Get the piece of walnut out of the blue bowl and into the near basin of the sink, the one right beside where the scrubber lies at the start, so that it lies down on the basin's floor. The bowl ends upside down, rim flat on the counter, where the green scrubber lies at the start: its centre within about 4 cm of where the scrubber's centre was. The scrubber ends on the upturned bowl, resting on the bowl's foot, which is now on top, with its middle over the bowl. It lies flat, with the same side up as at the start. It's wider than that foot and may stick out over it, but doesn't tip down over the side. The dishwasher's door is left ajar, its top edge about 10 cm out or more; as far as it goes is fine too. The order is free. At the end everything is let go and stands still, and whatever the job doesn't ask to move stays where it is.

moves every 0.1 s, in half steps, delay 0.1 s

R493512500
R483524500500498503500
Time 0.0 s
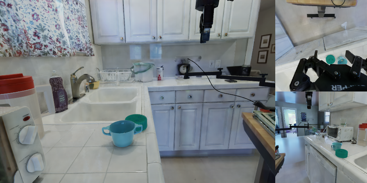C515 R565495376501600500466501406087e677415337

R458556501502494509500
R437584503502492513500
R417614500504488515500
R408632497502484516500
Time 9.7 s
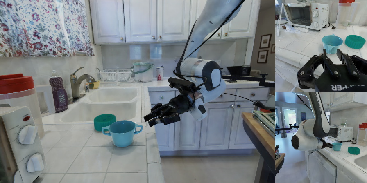C515 R508560357410529468467501594040e603429366

R515516506505504496500
R512514503
R507510502
R503506500
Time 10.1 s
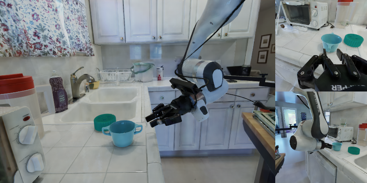C515 R510562358409530470468500595040e603429367

hold
hold
hold
hold
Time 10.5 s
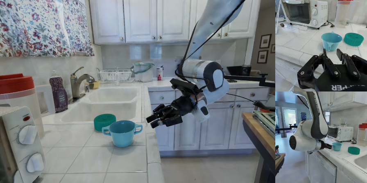C515 R510563358410531470468500595040e603429367

R496498501
R496498501
R496498501
R496498501
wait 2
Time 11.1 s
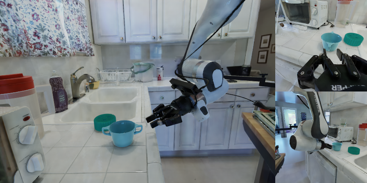C515 R510563358410531470468500595040e603429367

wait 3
R495504496499500498510
R488510494499500498510
R471520492497500500508
R458532487
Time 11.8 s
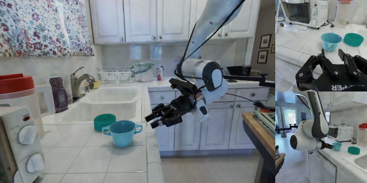C515 R509562358410531470468499595050e602430367

R451538485
R447542483
R456536485
R466530491
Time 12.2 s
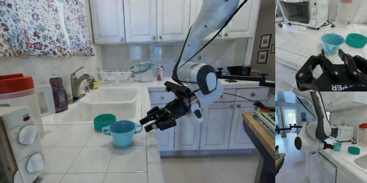C515 R503565356410531470468500595050e599432367

R479522496
R488516501
R494512502
R497510502
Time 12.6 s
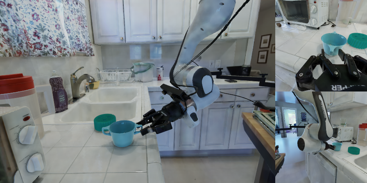C515 R500567355410531469468501595050e596435368

R498510501
R498510501
R498510501
R497508500
R497504500
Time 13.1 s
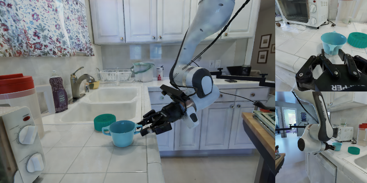C515 R500568355410531470468501595050e596435368

hold
hold
hold
hold
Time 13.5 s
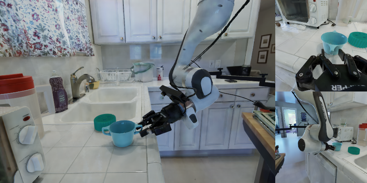C515 R499569355410531470468501595050e595436368

hold
hold
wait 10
R503498500500500500460
R503498500500500500460
